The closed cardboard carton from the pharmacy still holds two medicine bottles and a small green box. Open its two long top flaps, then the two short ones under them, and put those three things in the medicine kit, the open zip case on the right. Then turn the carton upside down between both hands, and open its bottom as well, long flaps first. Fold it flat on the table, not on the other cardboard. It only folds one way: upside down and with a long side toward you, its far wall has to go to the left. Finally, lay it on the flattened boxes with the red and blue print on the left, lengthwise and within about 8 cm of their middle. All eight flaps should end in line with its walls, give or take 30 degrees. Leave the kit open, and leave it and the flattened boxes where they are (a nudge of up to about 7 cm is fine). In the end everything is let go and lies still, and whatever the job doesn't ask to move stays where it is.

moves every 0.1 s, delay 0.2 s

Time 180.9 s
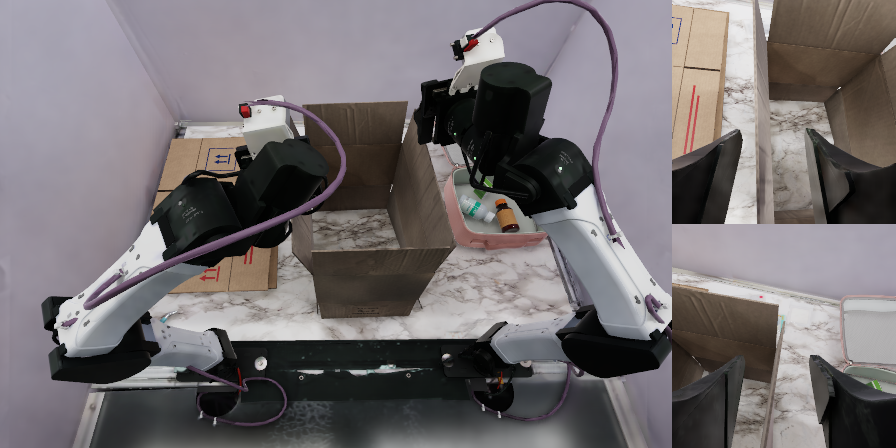C561 R540604369479522595597494523053 L482615342504541591597478506054

R496510518493503507500 L491503505502494502500
R496507513494502507500 L493501504502495502500
R497502512496502507500 L495500502502497501500
R497500511497502506500 L497499501
R496499508497501505500
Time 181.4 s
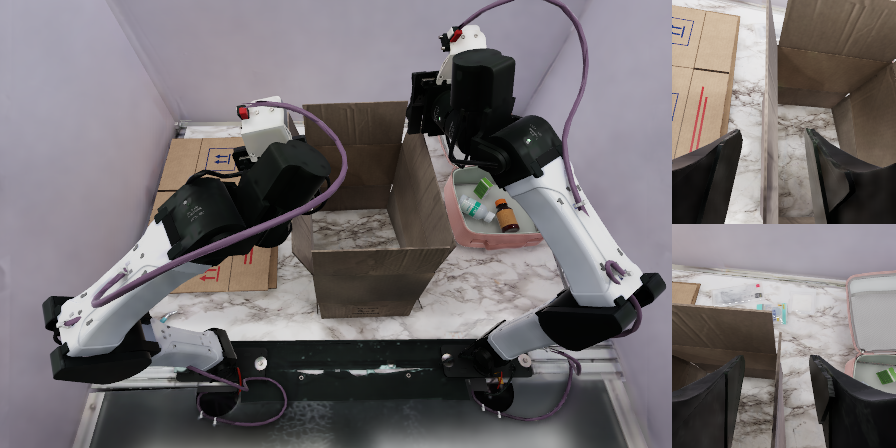C561 R540612379486532594599501514053 L480616343498540592597479511054

R497497506498500505500 L500497500
R498495505499500505500 L500496499
R499495505499500505500 L500496499
R497495505499500504500 L500497500
R496495505499500504500 L501498500
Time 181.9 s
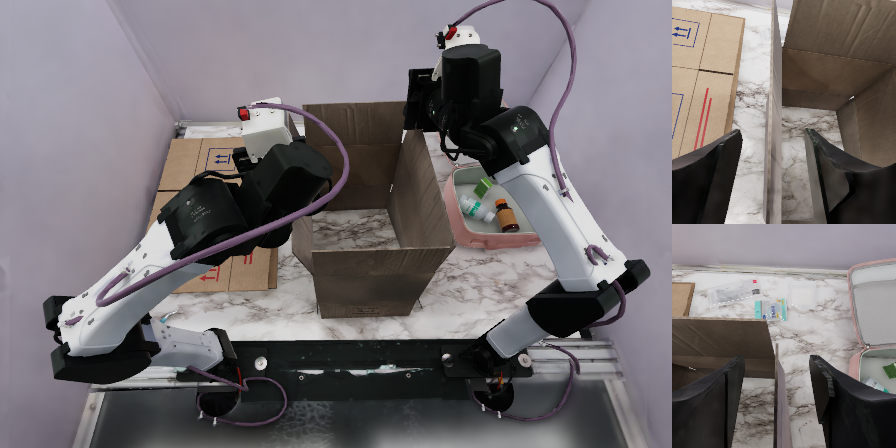C561 R540616383489537592599504510053 L479617343497540592597480512054

R496495503499499504500
R498493500500499504500
R499490499501499504500
R498488498502499504500
R498488498502498503500
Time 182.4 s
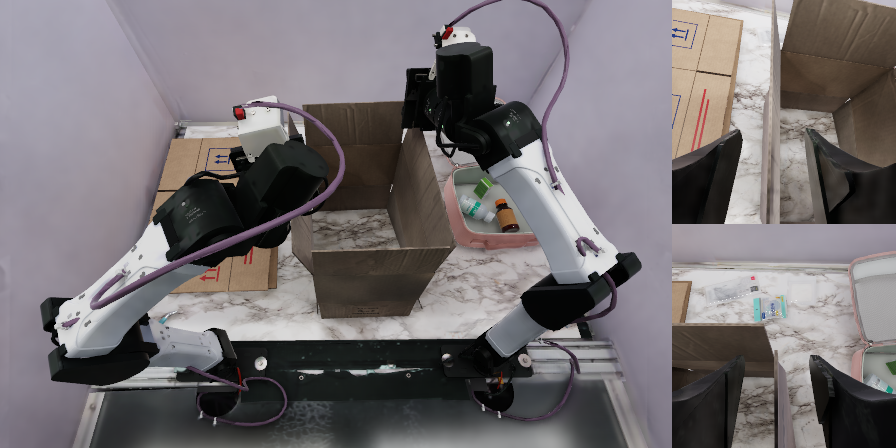C561 R539618385490539591600505508053 L479616343497539592597479512054

R498488498502498503500
R498489498502498503500
R498492499
R499497499
hold
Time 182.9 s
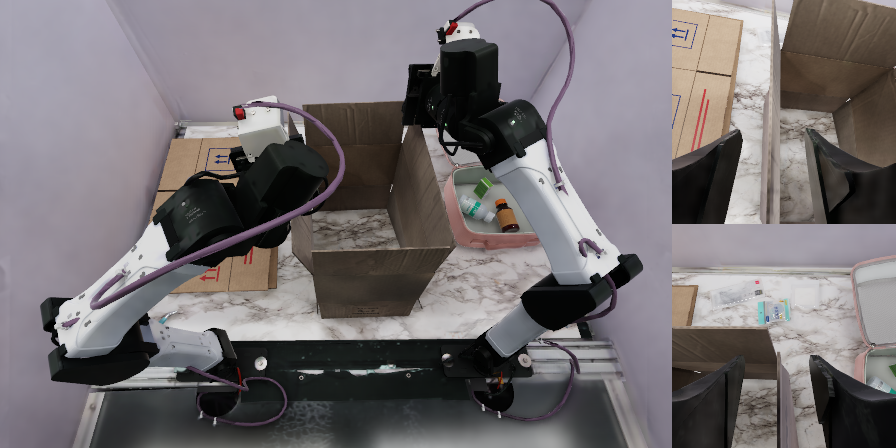C561 R539615385489538592599507509053 L479615343497539592597479512054

hold
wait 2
R500513500497500500500 L503511500497501500500
R499523500494500500500 L506520500495501500500
R499528500493500500500 L507524500494501500500
R499531499493499499500 L506522499494501498500
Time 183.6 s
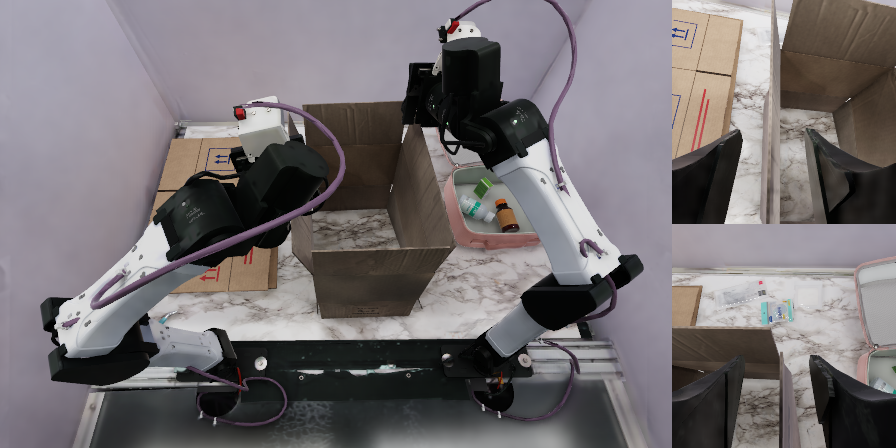C561 R539615384488538592599508510053 L480617343497539592597479512054

R499528499493499500500 L506518500495500497500
R499524498495499500500 L505516500496500496500
R499517498497499501500 L505513500497500496500
R499515498497499500500 L504511500497500496500
R499510498 L503507499498499495500
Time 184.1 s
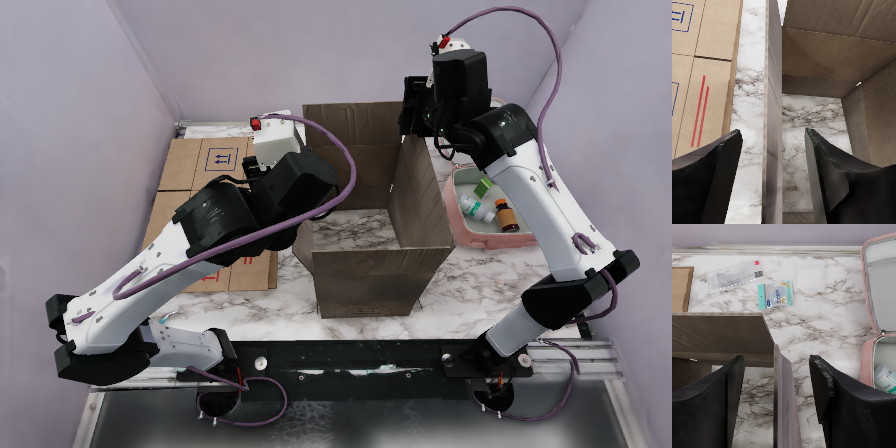C561 R539625385488546588599508510053 L481625343498546589598483511054

R500504499 L502504499498499495500
R500500499501500501474 L500501499499499496472
R501495498501500501474 L498498499499499497472
R501495498501500501460 L498497499500499497460
R501495498501500501471 L498497499500499497472
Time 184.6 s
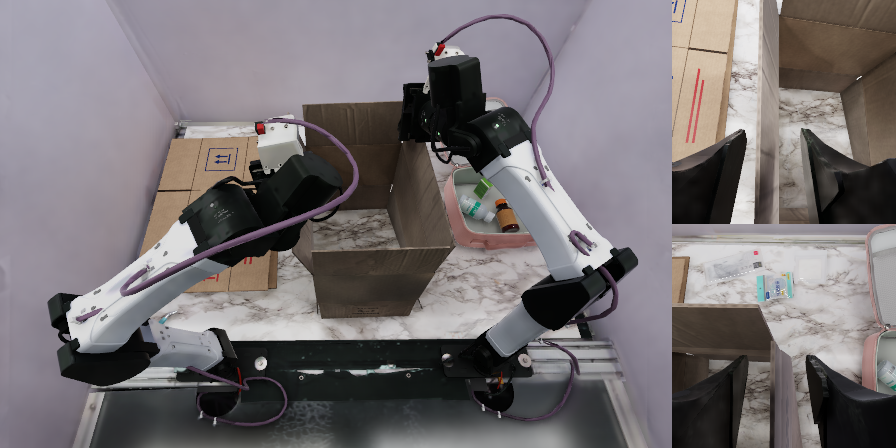C561 R538628385487548587599508510038 L482627343499548588598482511037

R501495498501500501479 L498497499500499497479
R501495498 L498497499
R500495498 L498497499
R500495498 L498497499
R500495498 L498497499
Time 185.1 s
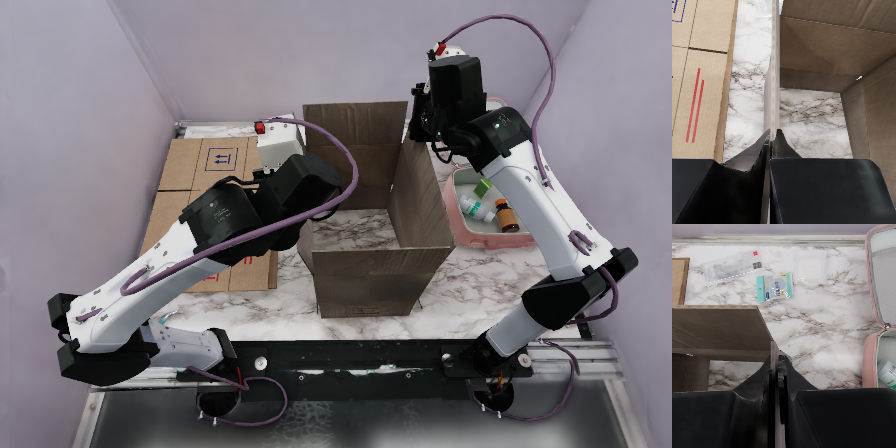C561 R539628385487548587599509510003 L482627343498548588598482512003

R500495498 L498497499
R500496498 L498497499
R500495499 L499498499
R500496499 L499498499
R500496499 L499498499
R500496499 L499498500
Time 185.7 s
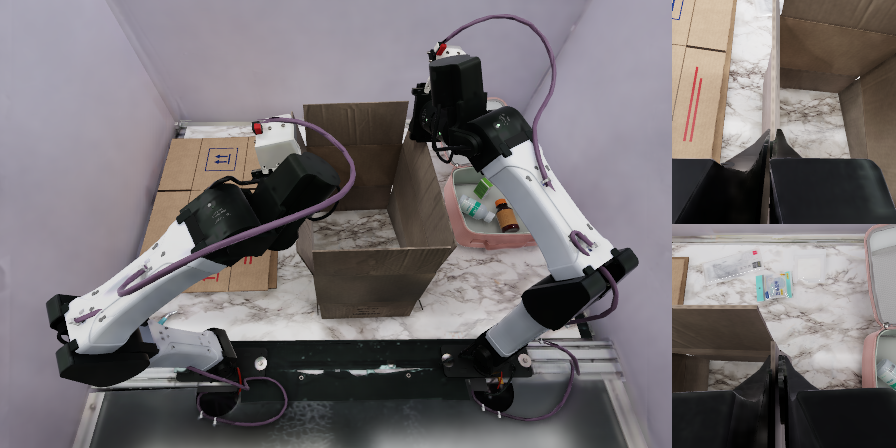C561 R539628385488549586599509509003 L482627343499548588597480512003

R500496500
R501496500
R501496500
R500496500
R500497500
R499498500
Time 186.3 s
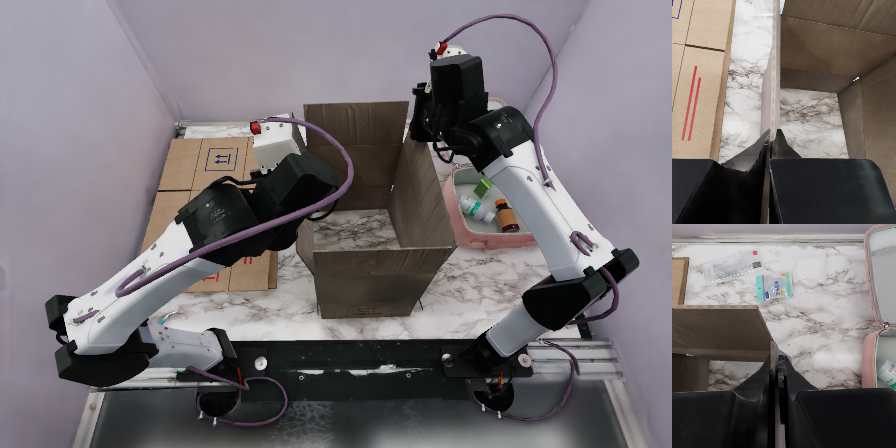C561 R539628384488548587599509509003 L482627343499548588597479512003

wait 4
R499486501 L500484500
R499472502 L501468500
R501474504 L501471500
R501494506497501498498 L503489500499501503497
R504520512493503497498 L506510500497503505497
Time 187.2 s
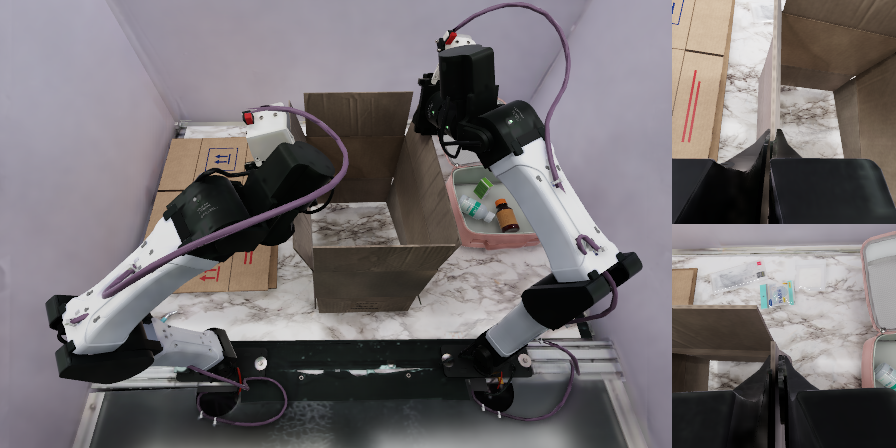C561 R540622384487545588599511509003 L482621343500547588597477512003

R508530518491505497498 L509514499496505505497
R516529527491508499498 L512513498497509505497
R525527534492512501498 L516512497497513504497
R535526541492518503498 L519512495498517505497
R540527544493521504498 L520509492498521504497
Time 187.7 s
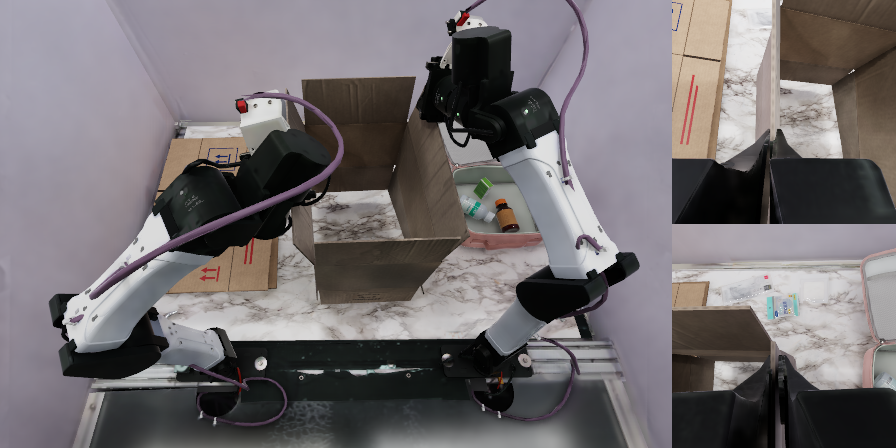C561 R541613386485541590599514510003 L482616343503546589596475510003

R541525542494523505498 L520506490499522504497
R542525539494524506498 L520504490499523504497
R540525535494525504498 L521505489500524504497
R539526533494526501498 L522506489500525504497
R539530528493527499498 L525507487500526504497
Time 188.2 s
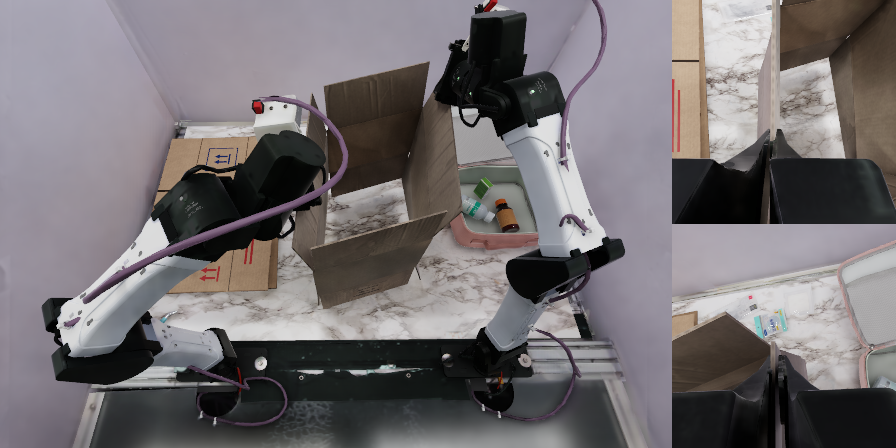C561 R552614397496542591597523494003 L487617341517547587597476494003

R540533523493527498498 L528507486500526504497
R542535517493528497498 L532508484500526503497
R543535513493529497498 L534508483500526503497
R540534509493529497498 L535508480500526502497
R537534507493528498498 L536507477500526501497
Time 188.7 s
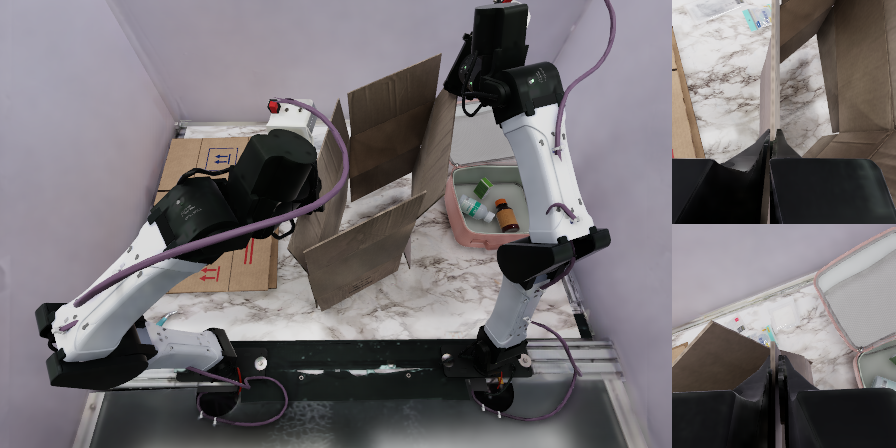C561 R559614402510542590594526478003 L492618340531547583595478478003

R531533508493524498498 L531506480499522500497
R526531507495522500498 L530504480500520500497
R522530507497520502498 L529503480501518501497
R521529506498519503498 L530503480501517502497
R519526505498517502498 L528503483501515501497
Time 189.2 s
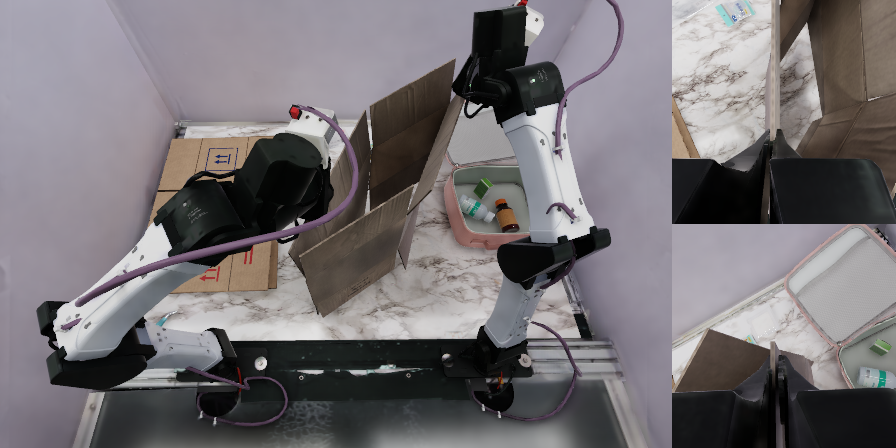C561 R566616401527543586588524460003 L498620336543549576590482461003

R515519505499515503498 L525501486502513501497
R511514507501514504498 L524500487503512501497
R508514508502513505498 L525500486503511502497
R505515508502512505498 L524500487503510503497
R503515509502511506498 L523500488503510503497
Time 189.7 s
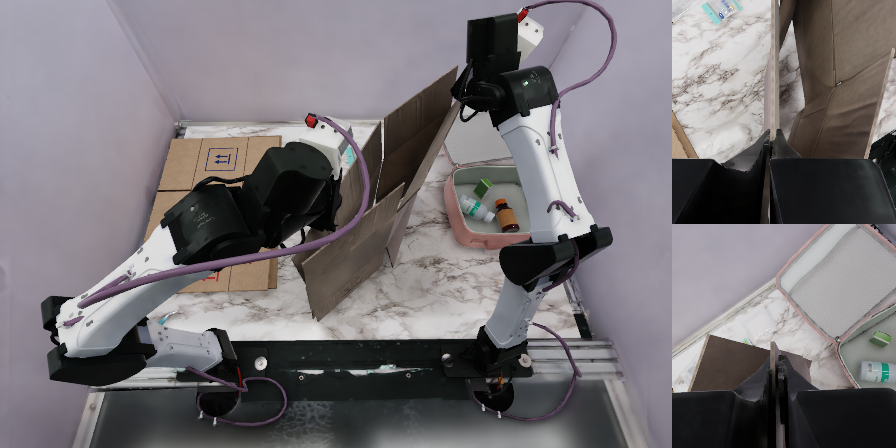C561 R568619401532545584584527453003 L501621333546550573588485454003

R504514508502510505498 L520499490502509501497
R504511507502510504498 L518498491502508500497
R504511507502509504498 L517498492501508499497
R504511507501509503498 L517498492501507498497
R505512506501509503498 L517498492500507498497
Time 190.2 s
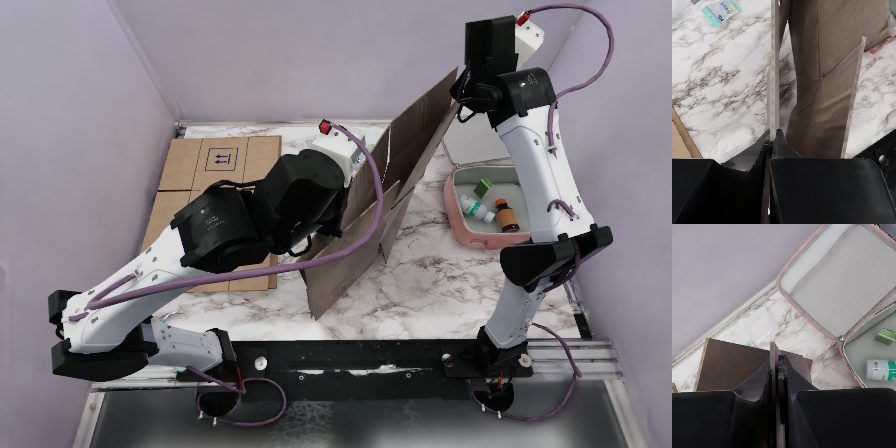C561 R568620401533545583582530451003 L503621331546550573587491452003

R505512506501509503498 L517498492500507498497
R505511506500508502498 L516498493500507498497
R505508505500506501498 L513496495500505497497
R504504504501505500498 L509495497500504496497
R503505504500503499498 L507495498500502496497
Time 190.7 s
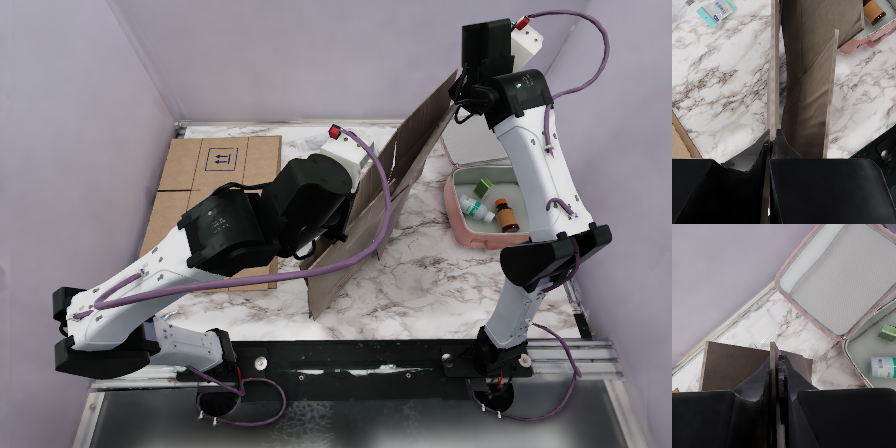C561 R568622402535545582579532448003 L505622330547551572586493449003

R502505504 L505495499500501496497
R502505504 L503495500500501497497
R501505504 L502495500
R501505504 L502495500
R500505504 L501495500
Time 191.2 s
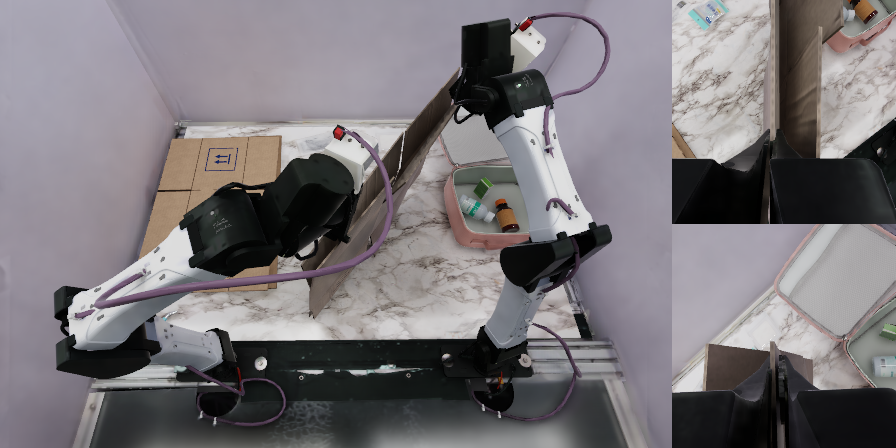C561 R569622402538544581577534446003 L507622329550550570584492446003

R501504503 L501495500
R501502502 L500494500500500497497
R501501501 L500494500501500497497
R501501501 L500494500
L500494500
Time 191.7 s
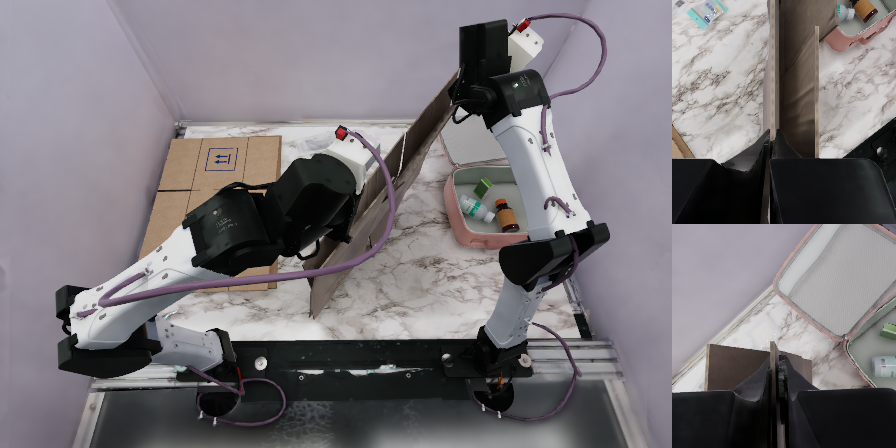C561 R569623402538545581577533446003 L508623330550551570584492446003

L500494500
L500494500
R500503503497500497498 L500496501500500498497
R499505504494500496498 L501498502498500499497
R500509504494500496498 L501502501
R503513499495501497498 L502506499
R508512494496502497498 L500506499499501500514
R508507494498502498498 L497505502500501500511
R508495495 L495488504505499498511
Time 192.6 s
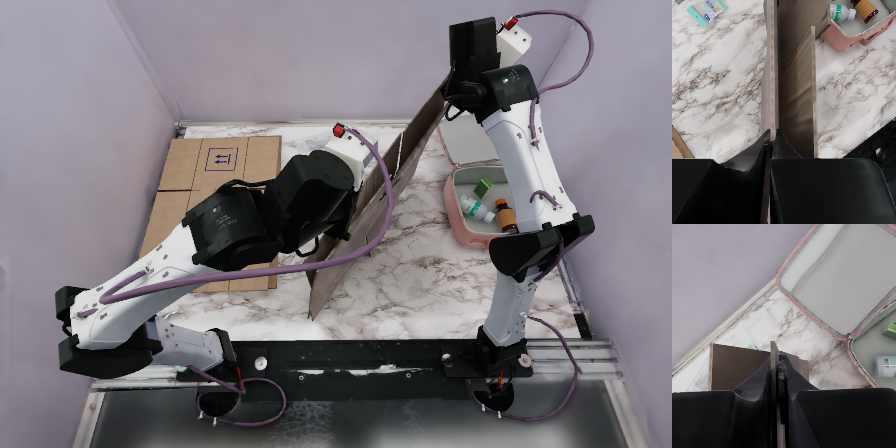C561 R566626405537548580579529446003 L507624330550552569584490447004

R504491492 L488487505508496502500
R503491491 L486490508510494507500
R503491491 L486493510511492510500
R503491491 L496506522511491518525
R503491491 L506517532511490524525
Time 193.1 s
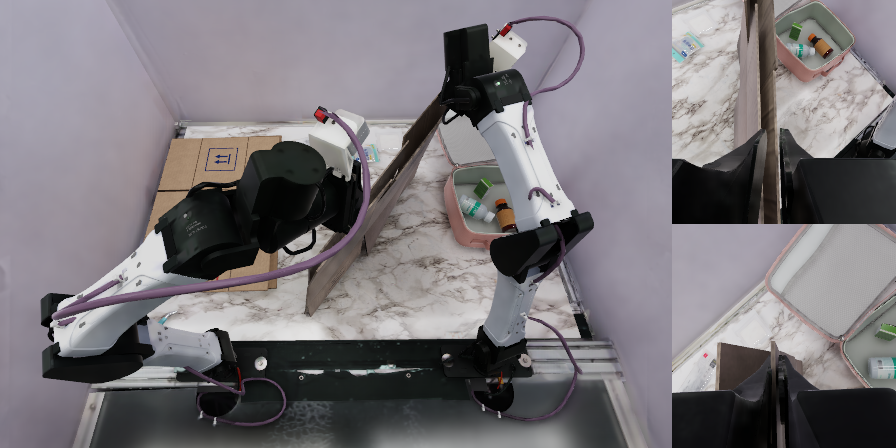C561 R567629406541547578578527443003 L511609328563535569577479440014

R502491491 L518530541511489529519
R499492492 L517543538507490531500
R496495493499497501498 L517547538506490533523
R494499495498497501498 L514540538507490532523
R493503497497497501498 L515533541509490531517
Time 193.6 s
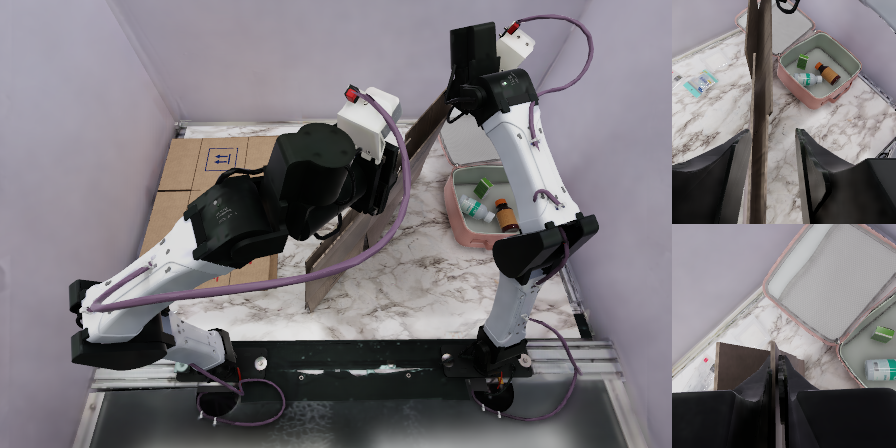C561 R570626405543545578577528442003 L519603334561528575579490439042

R494504498497497501498 L509539537507490531500
R495502499498497501498 L507543534506490531522
R495501501499497502498 L503543531505490530522
R495502502 L500538529504490528517
R496502502 L498539527503490527500
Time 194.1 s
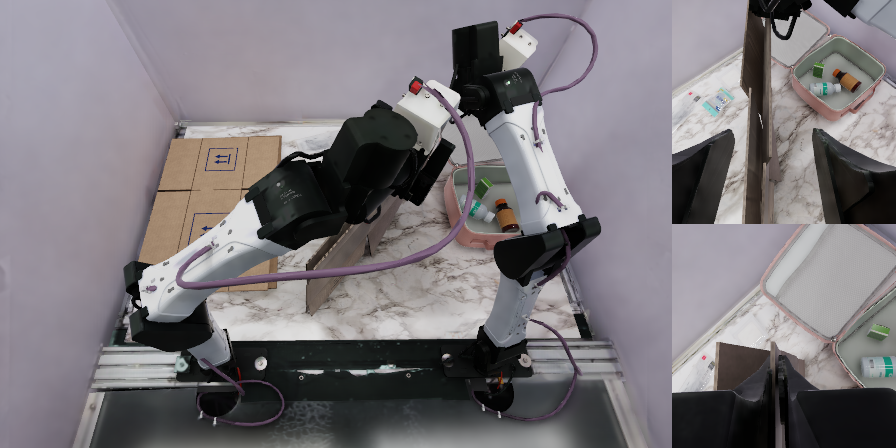C561 R570626403542546578577527442003 L531603342557526578580506440075

R498503502 L495542525502490527500
R499503502 L492545523501490527500
R500503502 L490546522500490527500
R500503502 L490545522499490526500
R500503502 L490545522499490526500
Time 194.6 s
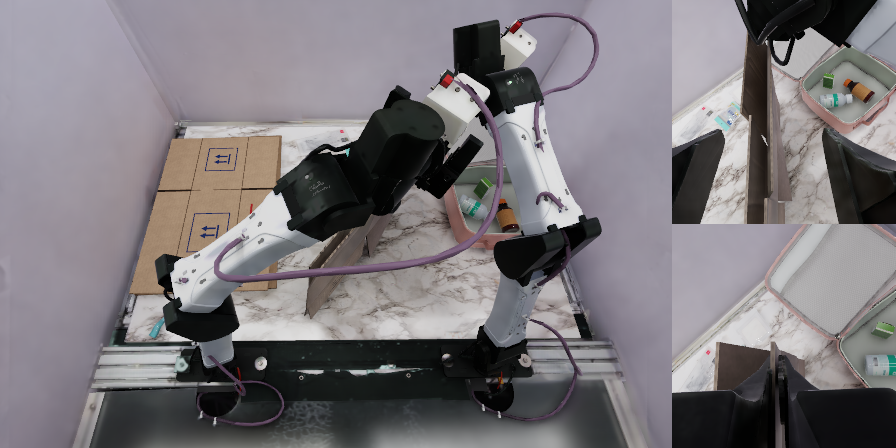C561 R569626403539547579578528444003 L537601347555523580580514441083

R500503502 L489548522498489526500
R500503502 L487550520498489527500
R500502502 L485550518497489526500
R500502502 L483549517497490525500
R500502502 L482547515496490524500
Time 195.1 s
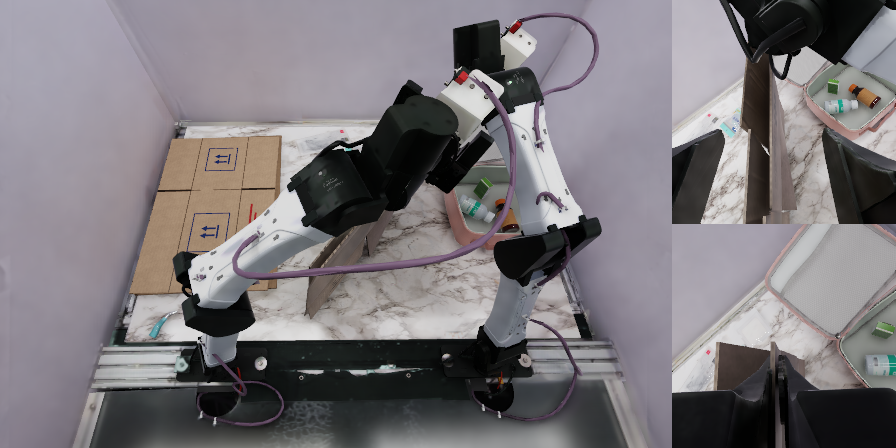C561 R569626403539547579578528444003 L539601349554522581580518442083

L482547515496490524500
L482547515496490523500
L483546514496491522500
R501498499 L484538509496493519500
R501498499 L486529504497495515500
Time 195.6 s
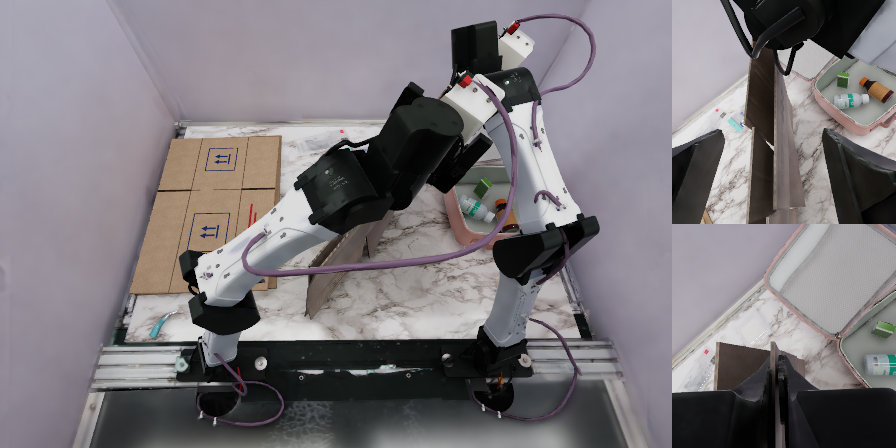C561 R568627404540548578578527444003 L539604351550525583580523445083

L489519500497497511500
L492512498498498507500
L495506497498499504500
L498502498
L501499498
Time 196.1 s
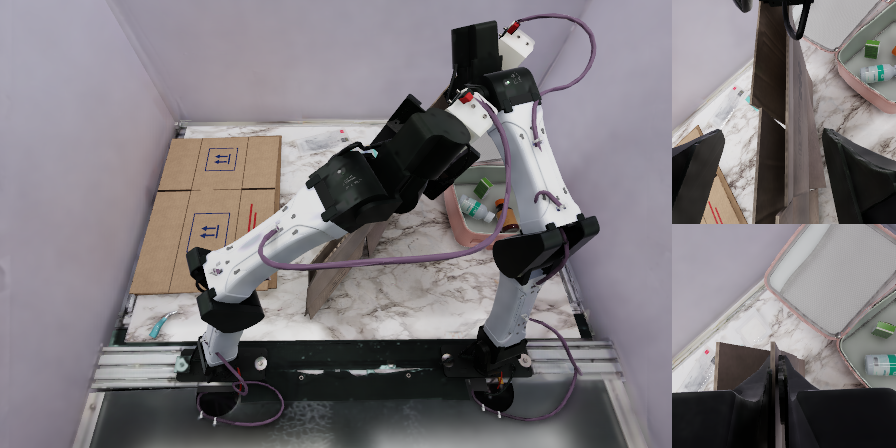C561 R568627404540548578578528444003 L535613354540534585579534449083

L502496499
L502494499501501497500
L502494499501501497500
L502495499501501497500
L502495499500501497500
